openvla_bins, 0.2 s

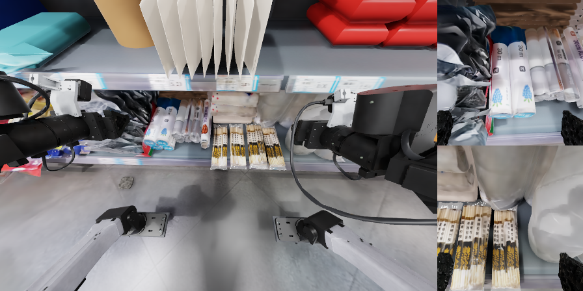R 271 -53 367, 6 -37 93, 100 1 -5, 86. L -310 -78 355, 8 -41 91, 100 6 -6, 86. Camera 740, 0 -50 -87

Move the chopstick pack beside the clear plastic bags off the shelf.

129 141 145 121 127 128 230 146 135 138 124 127 128 231
